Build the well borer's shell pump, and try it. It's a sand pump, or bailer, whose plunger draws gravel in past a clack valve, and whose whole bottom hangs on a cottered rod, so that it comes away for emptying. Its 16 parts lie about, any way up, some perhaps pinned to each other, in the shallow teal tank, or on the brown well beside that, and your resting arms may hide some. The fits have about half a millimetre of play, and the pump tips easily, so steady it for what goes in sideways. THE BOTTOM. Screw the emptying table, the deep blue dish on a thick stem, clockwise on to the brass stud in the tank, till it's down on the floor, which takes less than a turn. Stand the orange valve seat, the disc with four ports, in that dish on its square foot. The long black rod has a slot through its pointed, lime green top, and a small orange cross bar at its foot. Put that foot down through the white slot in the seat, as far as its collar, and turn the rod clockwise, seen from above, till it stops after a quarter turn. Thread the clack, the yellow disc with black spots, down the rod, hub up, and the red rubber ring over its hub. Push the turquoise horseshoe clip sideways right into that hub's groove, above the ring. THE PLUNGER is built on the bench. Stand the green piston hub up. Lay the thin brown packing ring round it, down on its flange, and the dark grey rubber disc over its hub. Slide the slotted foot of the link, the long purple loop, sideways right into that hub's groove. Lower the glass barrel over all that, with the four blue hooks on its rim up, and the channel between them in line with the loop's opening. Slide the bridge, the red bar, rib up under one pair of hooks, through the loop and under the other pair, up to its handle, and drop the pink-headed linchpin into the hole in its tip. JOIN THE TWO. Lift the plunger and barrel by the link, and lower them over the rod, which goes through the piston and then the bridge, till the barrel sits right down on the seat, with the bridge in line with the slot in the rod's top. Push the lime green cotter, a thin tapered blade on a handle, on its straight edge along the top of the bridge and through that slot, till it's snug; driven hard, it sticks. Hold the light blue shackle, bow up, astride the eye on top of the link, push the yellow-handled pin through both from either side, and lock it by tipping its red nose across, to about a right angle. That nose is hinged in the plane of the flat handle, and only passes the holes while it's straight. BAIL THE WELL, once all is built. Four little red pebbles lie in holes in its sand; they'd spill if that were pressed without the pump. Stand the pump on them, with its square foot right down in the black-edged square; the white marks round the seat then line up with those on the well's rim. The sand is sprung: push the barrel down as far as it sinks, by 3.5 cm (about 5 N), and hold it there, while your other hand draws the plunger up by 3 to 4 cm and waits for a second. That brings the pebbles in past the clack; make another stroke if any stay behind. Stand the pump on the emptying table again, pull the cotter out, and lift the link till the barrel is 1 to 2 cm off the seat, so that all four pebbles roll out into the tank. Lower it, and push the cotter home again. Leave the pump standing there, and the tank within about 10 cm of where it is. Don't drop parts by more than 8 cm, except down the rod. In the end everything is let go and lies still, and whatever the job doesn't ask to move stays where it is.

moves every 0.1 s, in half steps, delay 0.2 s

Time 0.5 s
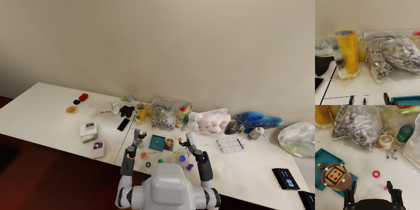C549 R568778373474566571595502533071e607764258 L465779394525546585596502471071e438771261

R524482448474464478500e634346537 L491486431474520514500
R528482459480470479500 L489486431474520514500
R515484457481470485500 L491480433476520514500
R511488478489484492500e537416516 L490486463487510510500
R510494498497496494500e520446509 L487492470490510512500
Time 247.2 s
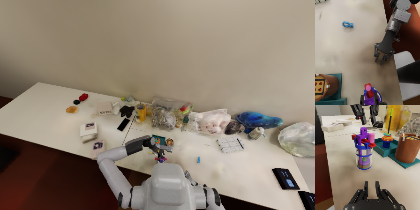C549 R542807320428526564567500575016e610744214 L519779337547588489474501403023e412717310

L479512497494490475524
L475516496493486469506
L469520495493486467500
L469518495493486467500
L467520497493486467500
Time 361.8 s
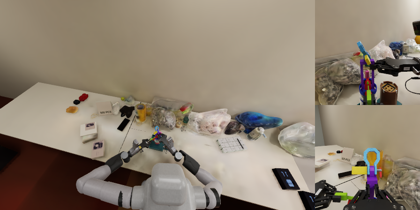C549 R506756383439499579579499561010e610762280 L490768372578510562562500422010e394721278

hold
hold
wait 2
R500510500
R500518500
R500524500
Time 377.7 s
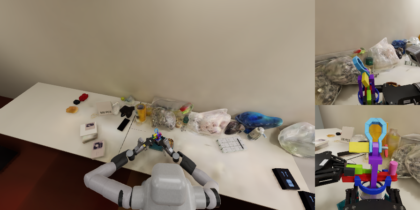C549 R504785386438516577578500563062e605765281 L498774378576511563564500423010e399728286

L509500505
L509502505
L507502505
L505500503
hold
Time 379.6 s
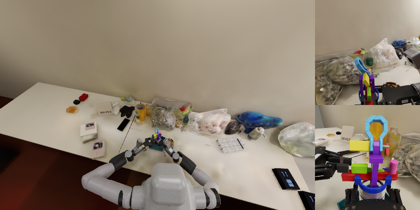C549 R504787385438518576578501563069e605765280 L493771374576512564564500424019e396724281

R513488492 L467494471
R518486485 L488500488
R525482478 L499500494
R525484480 L499502496
R522486484 L499502496
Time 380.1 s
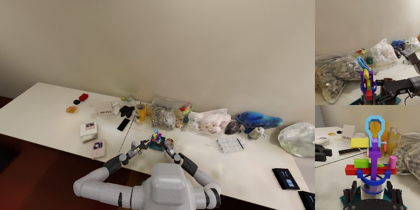C549 R507785380438518576577500564070e609764277 L486769368576512564565500424019e393718274

R518486487 L499502496
R515486490
R513486492
R511486494
R511488494
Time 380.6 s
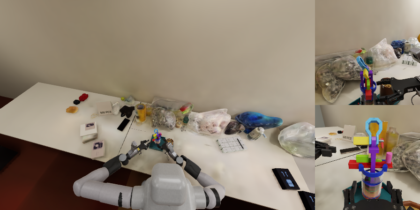C549 R511785376438518576577500564070e614762273 L486769368576512564565499424019e393718274

R513486494
R512488496
R506488501
R503488504
R503488506
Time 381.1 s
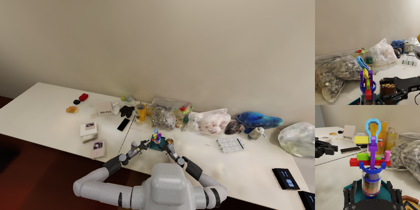C549 R513784373438518576577500564070e616760272 L486769368576512564565499424019e393718274

R503490506
R503490506
R501492504
R500494502
R500496502
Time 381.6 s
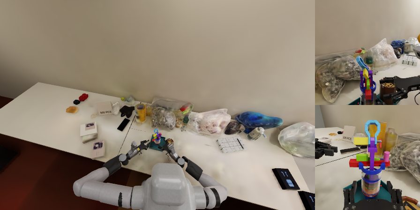C549 R513783374438517576578500563070e616760272 L486769368576512564565499424019e393718274

hold
hold
hold
hold
hold
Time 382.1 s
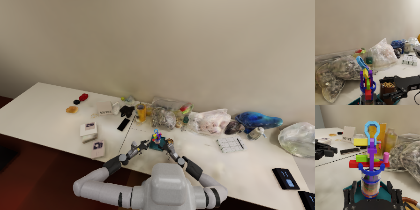C549 R513783374438517576578500563070e616760272 L486769368576512564565499424019e393718274

hold
hold
hold
hold
hold
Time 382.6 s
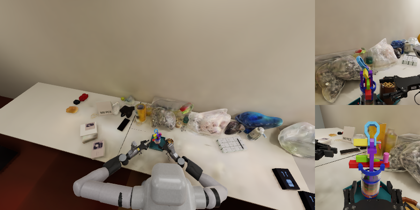C549 R513783374438517577578500563070e616760272 L486769368576512564565499424019e393718274

hold
hold
hold
hold
hold
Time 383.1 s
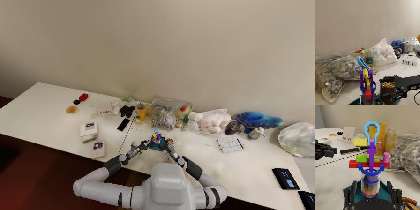C549 R513783374438517577578500563070e616760272 L486769368576512564565499424019e393718274

done
